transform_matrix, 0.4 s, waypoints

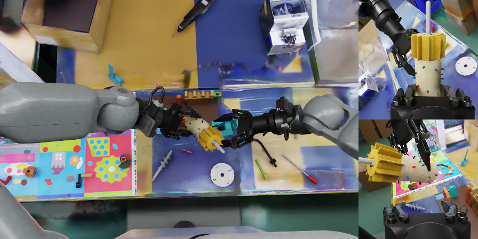R 341 -91 226, -1 82 -57, 96 -16 -24, 77. L 355 -33 267, 4 -69 -72, -76 45 -47, 50. Camera 136 23 1135, 26 -1 -96, -3 -100 0
right matrix: 0.291 0.957 -0.005 0.341 0.543 -0.160 0.824 -0.091 0.788 -0.242 -0.566 0.226; gripper: 0.077
left matrix: -0.650 -0.758 0.045 0.355 -0.570 0.448 -0.689 -0.033 0.503 -0.474 -0.723 0.267; gripper: 0.050

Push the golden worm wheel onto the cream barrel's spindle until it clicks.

right matrix: 0.290 0.957 -0.003 0.342 0.543 -0.162 0.824 -0.091 0.788 -0.241 -0.567 0.226; gripper: 0.078
left matrix: -0.684 -0.729 0.026 0.349 -0.522 0.465 -0.715 -0.036 0.510 -0.503 -0.698 0.269; gripper: 0.009
